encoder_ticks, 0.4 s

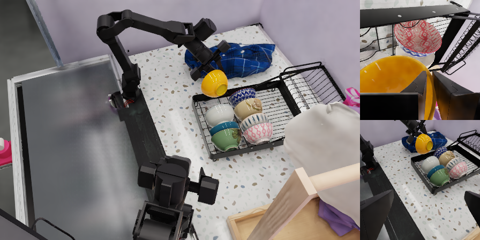R joints -8 25 84 -89 0 0, 35 -253 357, 50 70 -51, 82 -57 1, 83. L joints 36 77 52 -18 24 -111, 346 147 184, 56 -55 -62, 79 13 59, 5. Camera -89 -564 1065, 19 53 -83, 94 -34 0
1959,2332,2999,1033,2047,2045,83,2455,2921,2642,1843,2316,790,5

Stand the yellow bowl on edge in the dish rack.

1959,2332,2999,1033,2047,2045,83,2442,2943,2603,1894,2299,787,0
